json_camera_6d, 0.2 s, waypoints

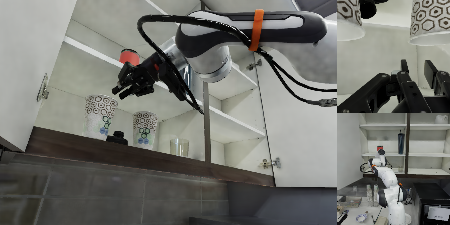R -150 -59 576, -83 52 21, -46 -40 -79, 29. Camera 542, 4 -92 40
{"arm": {"position": [-0.150, -0.059, 0.576], "rotation": [0.329, 0.753, -0.570, -0.457, -0.401, -0.794], "gripper": 0.029}}

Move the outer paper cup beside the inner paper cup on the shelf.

{"arm": {"position": [-0.092, -0.066, 0.549], "rotation": [0.336, 0.749, -0.570, -0.467, -0.393, -0.792], "gripper": 0.028}}
